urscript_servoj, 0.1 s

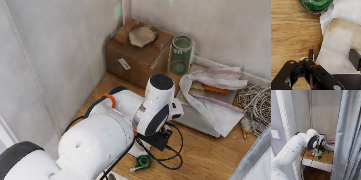R joints 1 56 10 -78 -8 132 0, 714 105 16, -3 3 -100, -20 98 3, 67. Camera 295 -210 1023, 43 41 -80, 69 -73 0
servoj([0.0101, 0.9769, 0.1667, -1.3566, -0.1420, 2.3039, 0.0070])
rq_move(60)

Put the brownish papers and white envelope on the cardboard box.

servoj([0.0039, 0.9795, 0.1770, -1.3560, -0.1287, 2.3263, 0.0064])
rq_move(108)
